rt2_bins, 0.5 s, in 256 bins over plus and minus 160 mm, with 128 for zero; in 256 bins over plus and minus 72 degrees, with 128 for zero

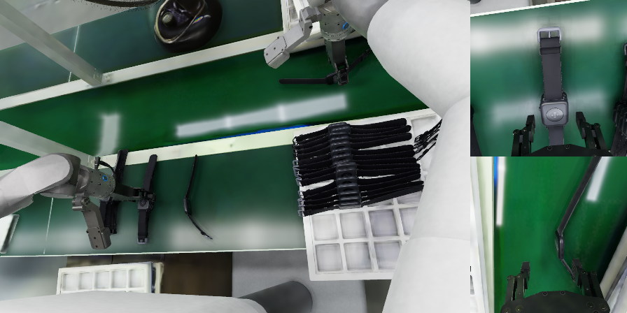R 538 -216 75, 0 0 -100, 97 24 0, 58. L 278 301 34, 0 0 -100, 2 100 0, 57. Camera 131 -208 720, 31 32 -89, 1 -94 -34

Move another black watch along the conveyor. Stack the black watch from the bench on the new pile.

0 128 128 128 128 128 128 49 122 72 158 128 128 141 176
